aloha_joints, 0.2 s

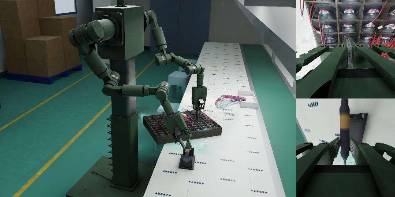R joints 111 -117 92 71 -18 -68 -93, 539 -248 91, 40 18 -90, -90 -12 -42, 25. L joints -112 -100 133 -63 -8 86 9, 505 221 74, 0 0 -100, -78 -62 0, 1. Torso joints 368. Base. Camera 822 -1670 898, -32 88 -34, 94 34 0
[-1.959, -1.738, 2.326, -1.107, -0.147, 1.505, 0.152, 0.01, 1.941, -2.044, 1.600, 1.234, -0.314, -1.192, -1.623, 0.30, 0.368, 0.000, 0.000, 0.000]

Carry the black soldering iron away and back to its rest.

[-1.959, -1.738, 2.326, -1.107, -0.147, 1.505, 0.152, 0.00, 1.940, -2.042, 1.601, 1.225, -0.314, -1.180, -1.623, 0.15, 0.368, 0.000, 0.000, -0.001]
